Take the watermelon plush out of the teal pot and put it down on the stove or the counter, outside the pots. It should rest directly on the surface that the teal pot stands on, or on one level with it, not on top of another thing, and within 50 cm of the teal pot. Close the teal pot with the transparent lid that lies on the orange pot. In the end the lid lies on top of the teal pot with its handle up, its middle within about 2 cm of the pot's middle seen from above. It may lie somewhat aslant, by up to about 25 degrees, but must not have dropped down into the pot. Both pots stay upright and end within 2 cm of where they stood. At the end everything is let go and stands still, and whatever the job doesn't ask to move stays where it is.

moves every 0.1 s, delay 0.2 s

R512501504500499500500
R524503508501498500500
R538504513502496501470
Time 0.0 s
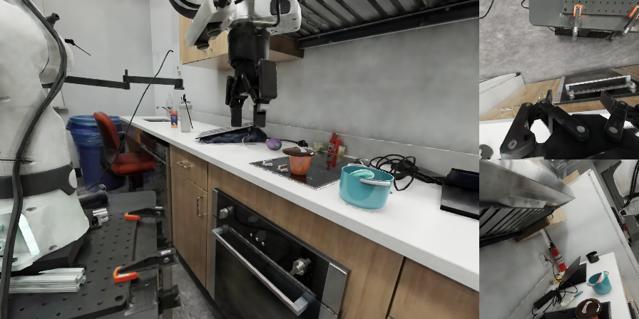C515 R505514356504599489457512589089e396403339

R548505517502495501470
R554506519502495502474
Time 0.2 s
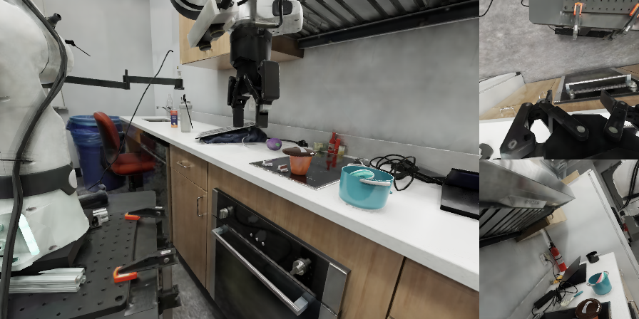C515 R507514357504599489456512589087e398403340

R543505515502496502484
R544506515502496502494
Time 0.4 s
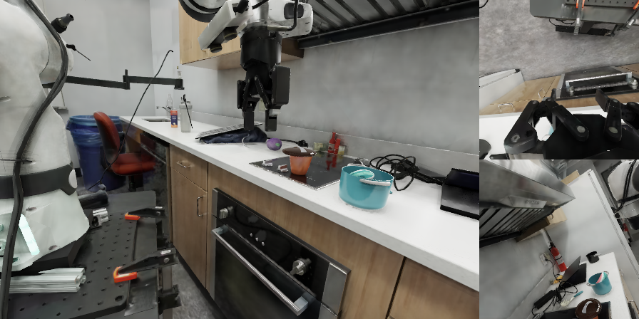C515 R515515360505599489454511588066e405402342

R546505515503495502500
R551504517503495502500
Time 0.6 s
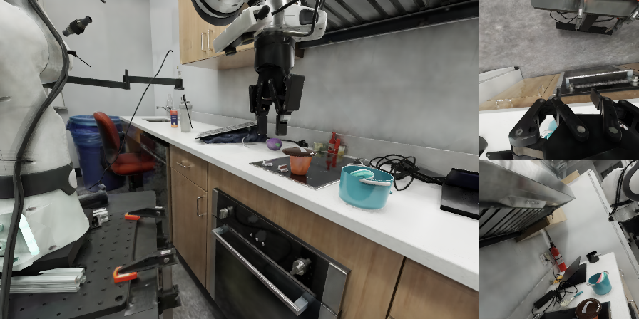C515 R520516361504599490452511587059e412401343

R543503514503496502500
R544504515503496502500
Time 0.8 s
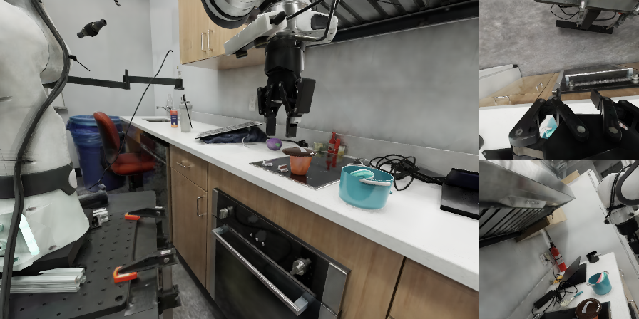C515 R526516363503600491450510586059e418401345

R546505516503495502500
R550504518503494501500
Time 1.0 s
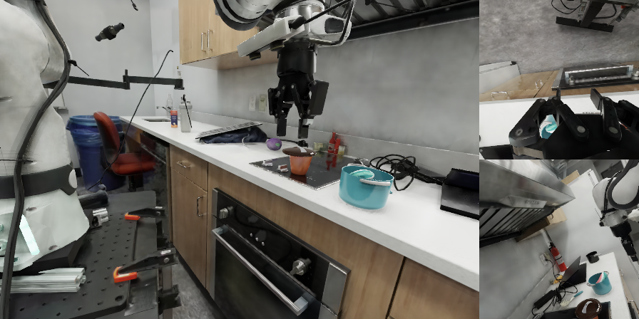C515 R531517365503600492449508586059e423402347

R542503514502495501500
R543504514502496502500
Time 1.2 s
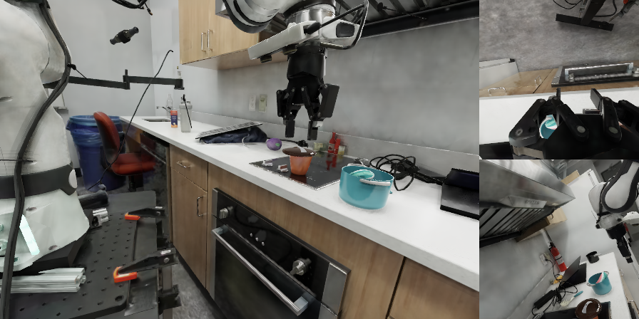C515 R537518367503600493447507584059e429403348

R545504515502496502500
R549503517502495502500
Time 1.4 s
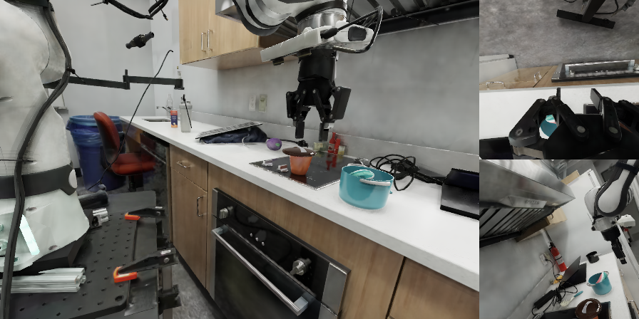C515 R541518369503600494446507584059e433404349

R540503514502496503500
R541503515502495503500
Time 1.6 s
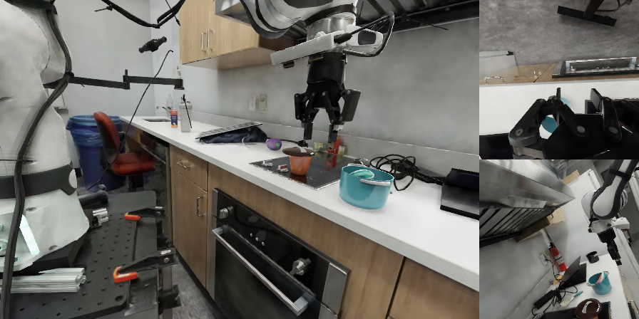C515 R549519371504600495444506583059e439406351

R543503516502495504500
R547502517502495503500
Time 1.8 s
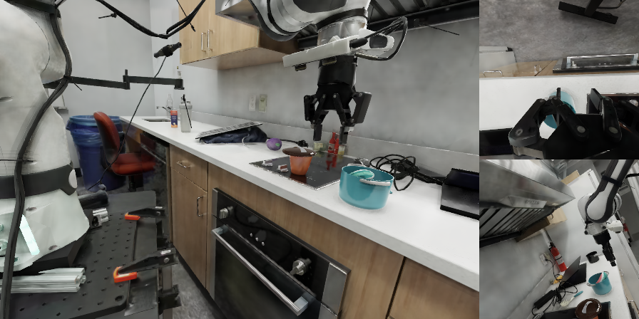C515 R554520373504600496442506582059e444408353

R539502515502496503500
R540503515502495503500
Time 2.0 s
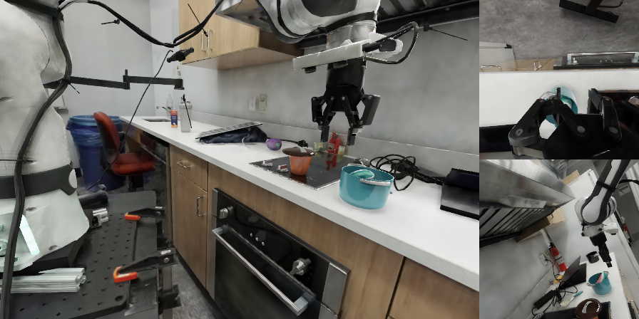C515 R560520375503600496441505580059e449411354

R538503515502495503500
R538502515502495503500
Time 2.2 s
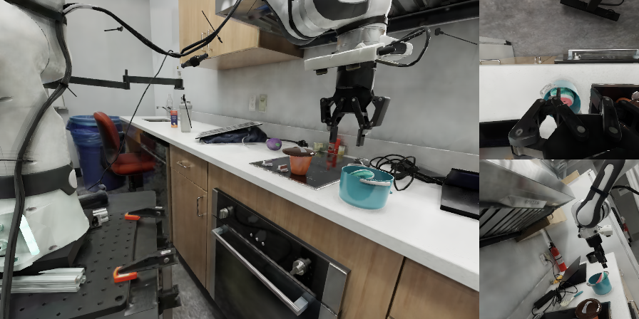C515 R565521376503600497439504579059e454414356

R535502514502496503500
R529501511502497503500
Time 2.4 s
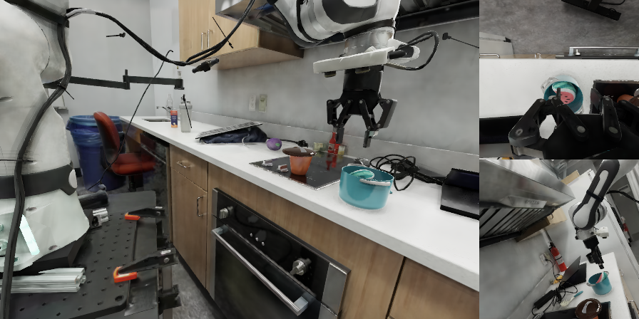C515 R570522378503600497438504578059e458416357

R525500509502497503500
R521499507502498503500
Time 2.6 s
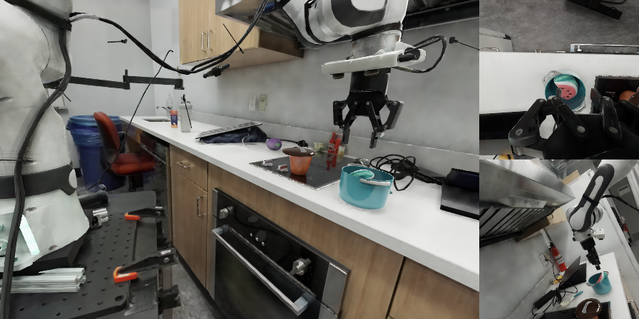C515 R574522380502600497437503577059e461419358

R518499506503498503500
R515499506503498502500
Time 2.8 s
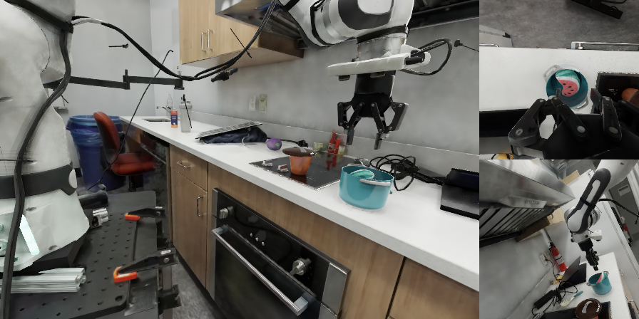C515 R577523381502600498436503577059e464421359

R514499506502498502500
R513498506502498502500
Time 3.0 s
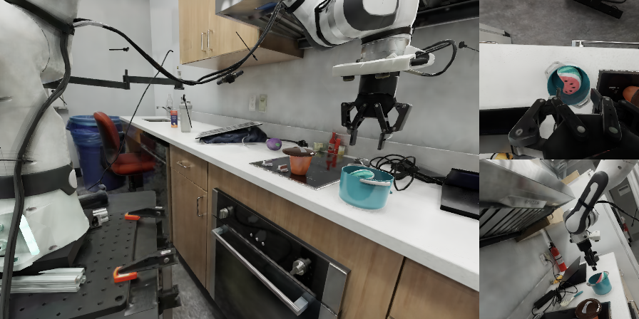C515 R579523381502600498436502576059e466423359

R512498506502498502500
R510498505502498502500
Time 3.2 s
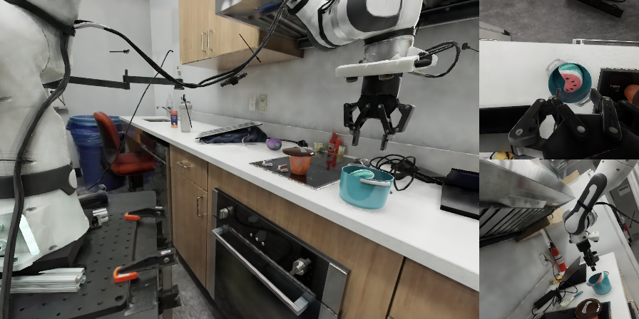C515 R581523382502600498435502576059e467424359

R507498503502498502500
R505498503502499502500
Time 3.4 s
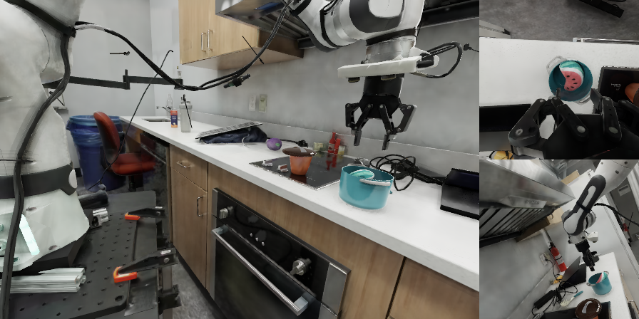C515 R582523382502600498435502576059e468425359

R503497502502499502500
R502497502502499502500
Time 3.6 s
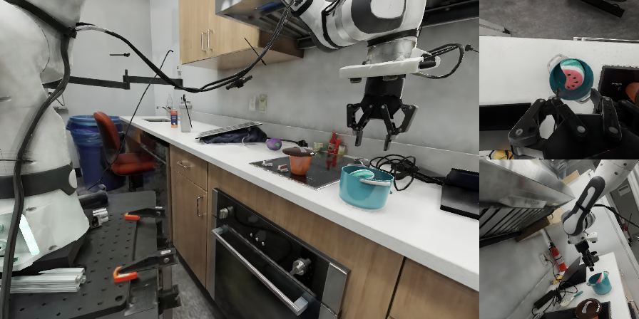C515 R583524382502600498435502576059e469426360

R501497502502499502500
R502497502
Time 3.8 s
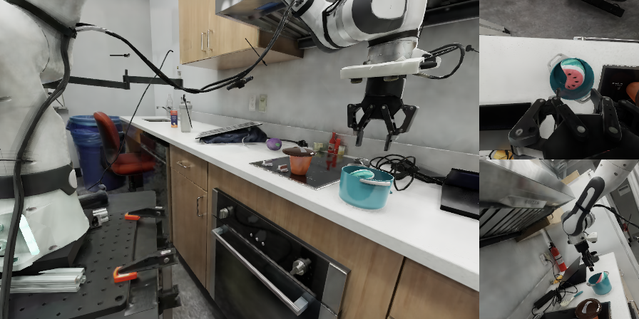C515 R583523382501600499434502576059e469426360

R502498501
hold
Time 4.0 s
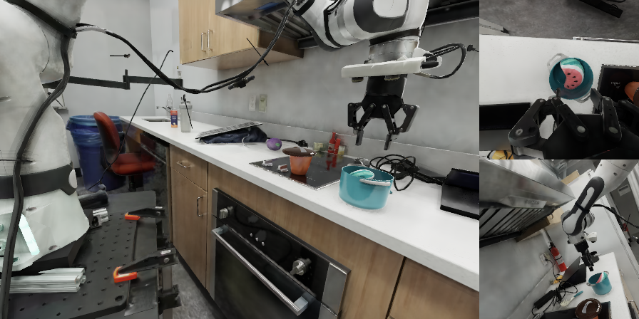C515 R583523383500600500434500575059e469427359

hold
hold
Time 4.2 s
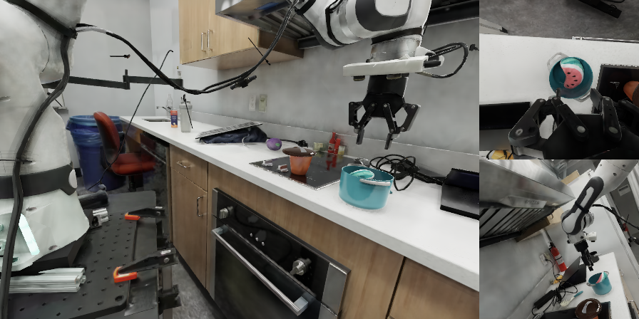C515 R584522383500600500434500575059e470427359

hold
hold
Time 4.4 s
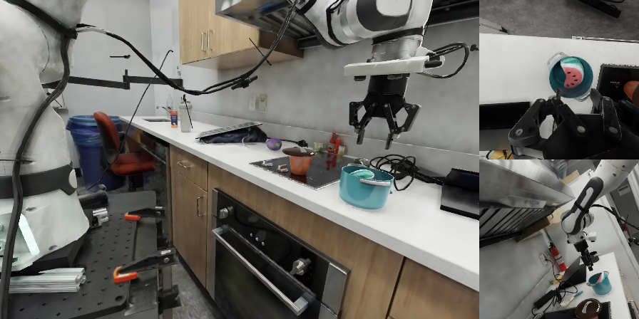C515 R584523383500600500434500575059e470427359

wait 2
R495504500500496500500
R492509500500492500500
R489521500500489500500
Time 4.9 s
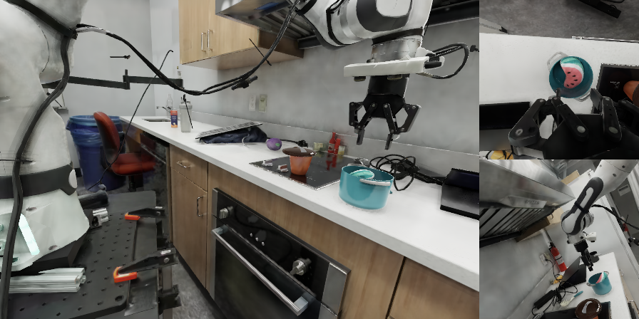C515 R584523383500600500433500575059e470427359

R487531500500489500500
R490538499500492499500
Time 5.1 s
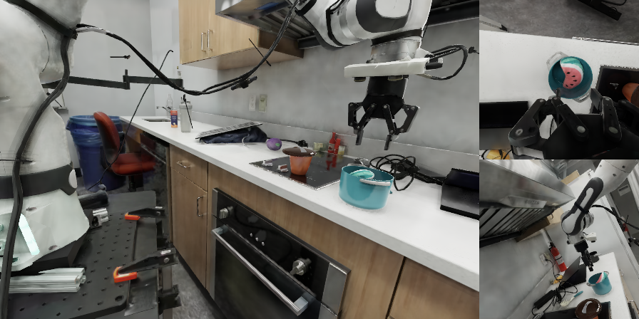C515 R583524383499600500430499571059e470427359

R494542498500495498500
R497543498500497497500
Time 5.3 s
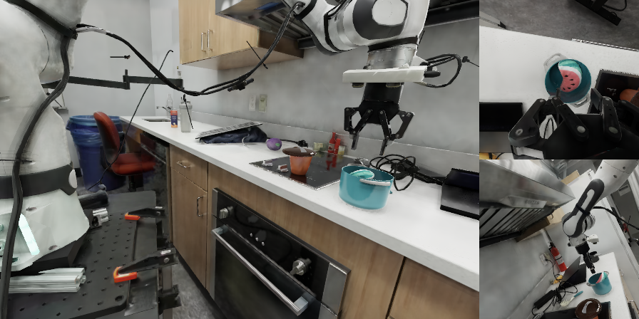C515 R581528384498600500427498568059e470428359

R499543498500499497500
R499538498
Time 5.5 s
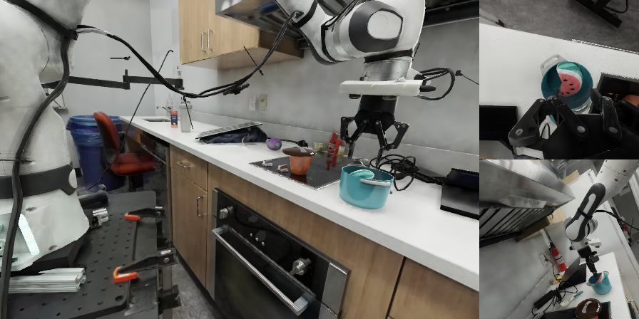C515 R580535383497600501425498566059e472429359

R500533498
R500522499
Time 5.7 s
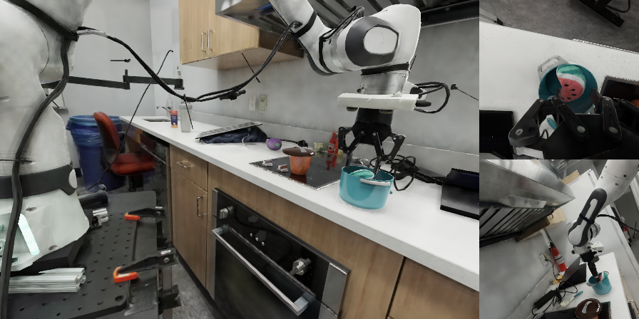C515 R580542383497600500425498566059e473431360

R500513499
R500506499500499497460
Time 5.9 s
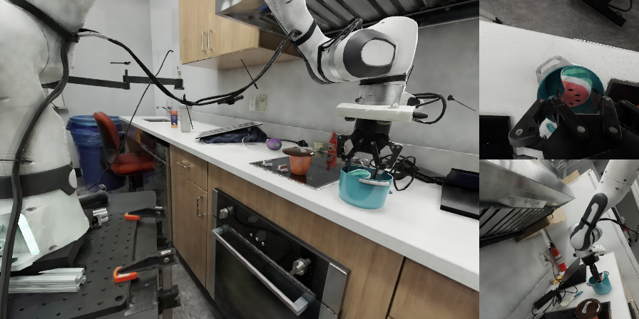C515 R580546383497600500425498566059e474432360

R500503499500499497460
R500503499500499497460
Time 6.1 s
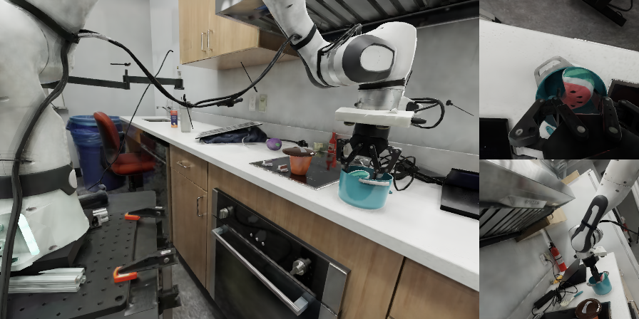C515 R580547383497600500425498566056e474433360

R500503499500499498460
R498503498499500498460
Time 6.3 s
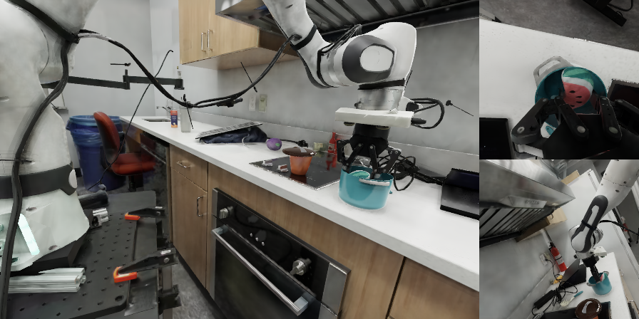C515 R580547383498600501425498566052e474433360

R497502498499500499460
R494495498
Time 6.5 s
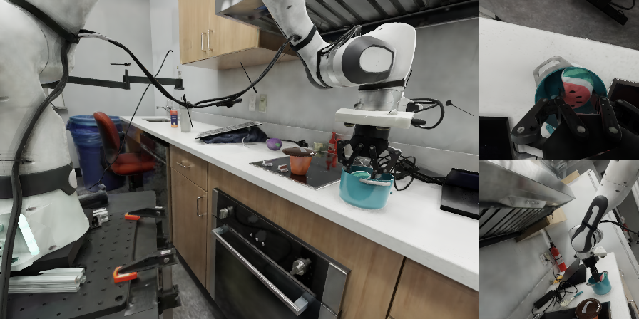C515 R581547383499600501425499566052e474432360

R492488497
R491474497
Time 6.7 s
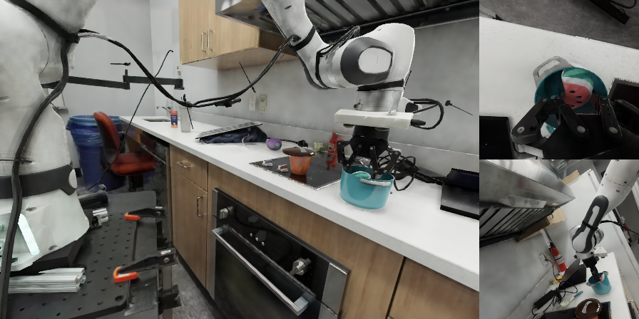C515 R581547383500600501425499566052e474432360

R491461497
R492446497
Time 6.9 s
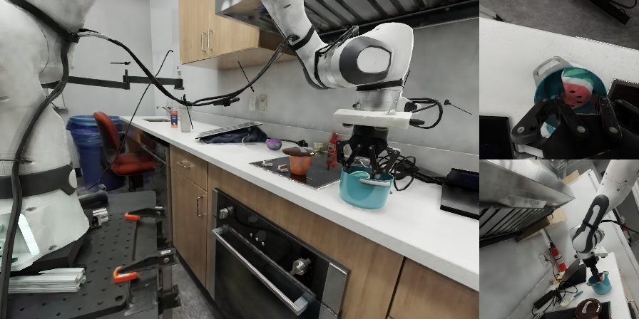C515 R580546383500600501425499566052e473431360

R492436497
R491435497
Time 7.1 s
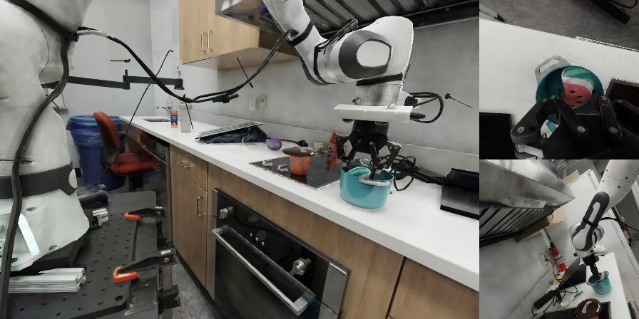C515 R580541383501600501425500566052e471429359

R492438497
R494457497
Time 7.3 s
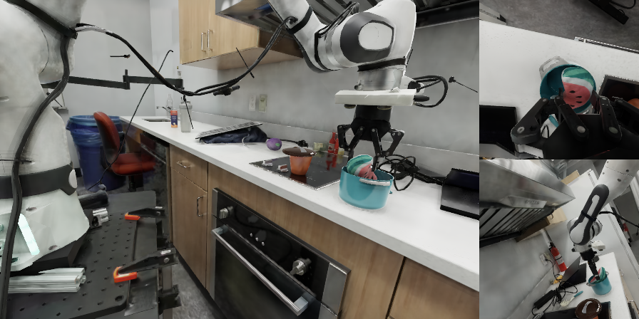C515 R579532383502600501424500566052e468425358

R497474498
R498488498
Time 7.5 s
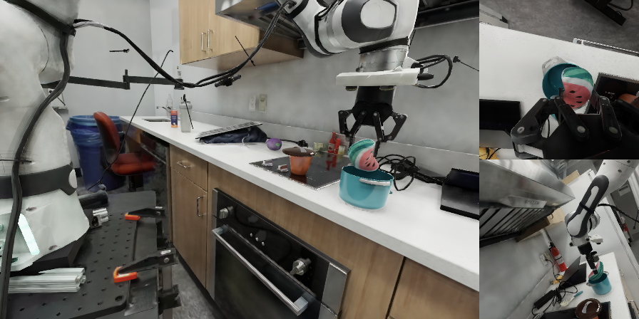C515 R578524383502600501424500565052e466423358

R499494498498501503490
R500495498
